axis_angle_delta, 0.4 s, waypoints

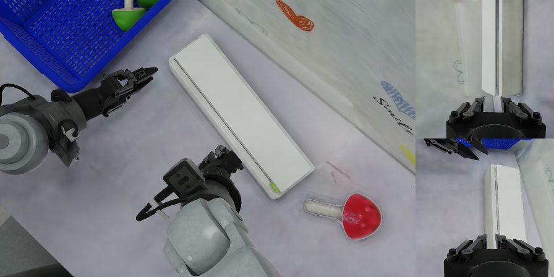R 456 -92 160, 38 28 -88, 92 -17 34, 18. L 483 99 124, 85 -17 -50, -49 9 -86, 31. Camera 352 -167 1074, 12 11 -99, 67 -74 0

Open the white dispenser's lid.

right position: 0.0 0.0 0.0; rotation: 0.48 -0.34 -0.81 1.0; gripper: 1.7
left position: 0.7 -0.2 -0.7; rotation: 0.68 -0.43 -0.60 0.5; gripper: 3.0
